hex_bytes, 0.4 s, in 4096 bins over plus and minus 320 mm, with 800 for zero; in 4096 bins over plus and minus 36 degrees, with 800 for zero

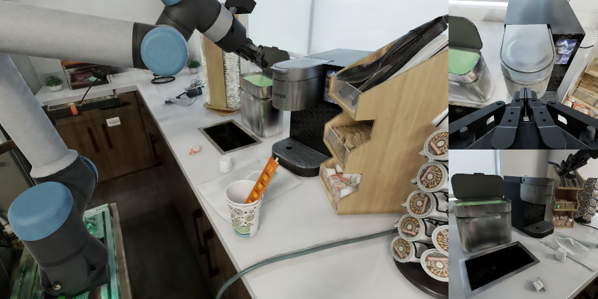R 90 146 714, 64 65 41, 53 1 -85, 1. Camera 497, -4 50 87, 100 9 0

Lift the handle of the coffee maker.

7BC80B87E800800800FFF
